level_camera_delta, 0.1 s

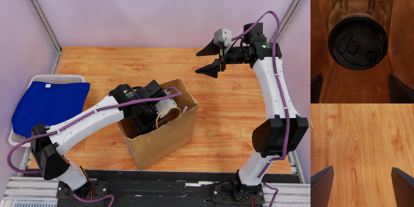R 157 623 546, -96 23 15, 10 -23 97, 66. L -36 771 347, 29 95 13, 51 -3 -86, 70. Camera 959, 0 86 51, 100 0 0

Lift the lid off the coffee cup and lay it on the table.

R488525519500497496501 L492505499498501504501
